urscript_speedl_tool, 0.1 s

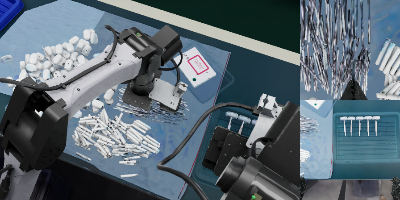R 166 578 157, 19 88 44, 92 -1 -38, 94. L -18 828 367, 0 100 1, -33 1 -94, 2. Camera 890, 0 91 41, 100 0 0

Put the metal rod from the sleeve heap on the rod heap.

speedl(in_tool([0.000, 0.000, 0.000, 0.00, 0.00, 0.00]), a=5) # right
rq_move(0) # right
speedl(in_tool([0.001, -0.001, 0.021, -0.01, 0.00, 0.03]), a=5) # left
rq_move(255) # left
